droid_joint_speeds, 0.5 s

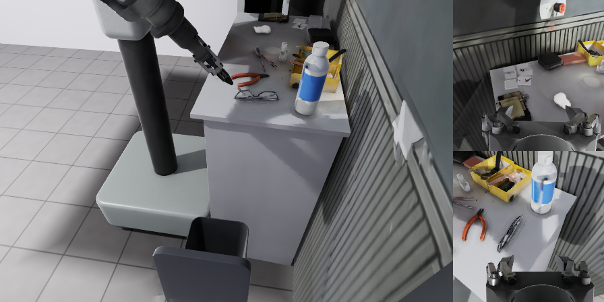R joints 15 -24 -54 127 72 -40 -22, 379 -347 145, 53 33 -78, 54 -84 1, 72. L joints 133 -49 -112 -123 -52 34 48, 298 449 215, 77 -30 -57, -37 -93 -1, 89. Camera 479 -927 477, -11 70 -71, 99 16 0

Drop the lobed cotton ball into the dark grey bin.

[0.02, 0.02, -0.01, 0.03, -0.02, -0.02, -0.02, 0.19, 0.00, 0.00, 0.00, 0.00, 0.00, 0.00, 0.00, 0.00]
